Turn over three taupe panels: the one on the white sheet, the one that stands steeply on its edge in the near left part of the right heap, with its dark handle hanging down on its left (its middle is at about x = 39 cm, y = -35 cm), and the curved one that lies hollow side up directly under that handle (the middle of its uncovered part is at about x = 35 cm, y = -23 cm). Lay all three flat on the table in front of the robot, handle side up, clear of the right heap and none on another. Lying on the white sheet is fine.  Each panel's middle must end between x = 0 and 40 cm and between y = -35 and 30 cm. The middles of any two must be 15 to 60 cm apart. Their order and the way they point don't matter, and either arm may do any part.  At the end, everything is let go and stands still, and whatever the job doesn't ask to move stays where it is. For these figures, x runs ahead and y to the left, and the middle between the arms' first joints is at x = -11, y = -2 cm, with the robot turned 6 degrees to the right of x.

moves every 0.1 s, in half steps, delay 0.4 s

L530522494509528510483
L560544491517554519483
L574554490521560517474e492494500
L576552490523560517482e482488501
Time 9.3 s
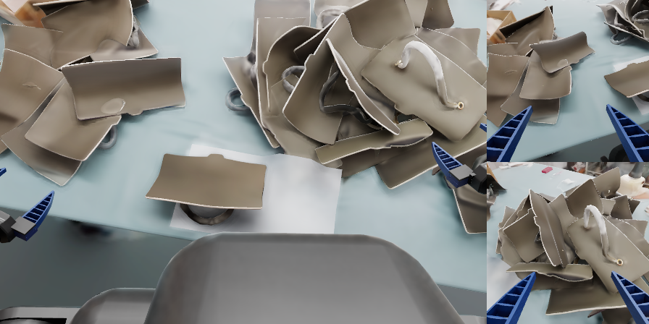C576 R604662307470556577593500536102e613611188 L397665284532560574591503458102e412642182

L573556484525558517475
L573552486529560512482
L574552490533558510481e482508529
L572550492535556508489e478502529
L571554486534552506492
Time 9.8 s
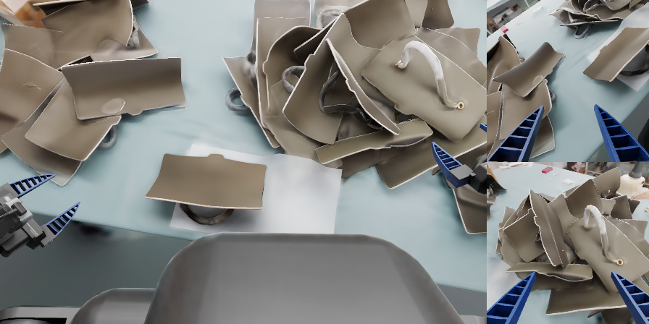C576 R604662307470556577593500536102e613611188 L413677281555555563558529424065e411642184

L573550488536550504500
L572548490530540502500e494512532
L566546492522530501500e491506525
L538528492510516499500
L512506499
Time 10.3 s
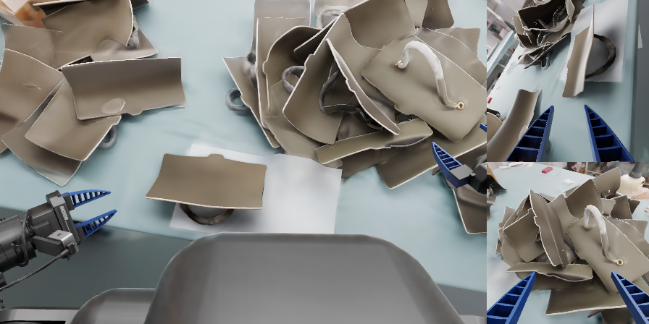C576 R604662307470556577593500536102e613611188 L431690278578544544511560421041e409645192

hold
hold
L529512512
L558524525
L570526526
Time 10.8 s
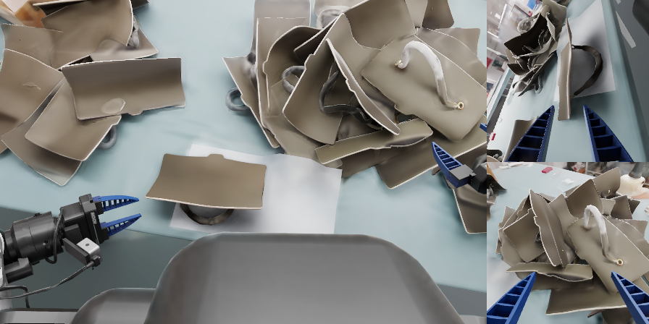C576 R604662307470556577593500536102e613611188 L441697276585539535497570429040e409648197

L564524524e499504512
L555522521e493500512
L549522513
L539516514498500498492
L531512510498500498492
L516508505500500500464
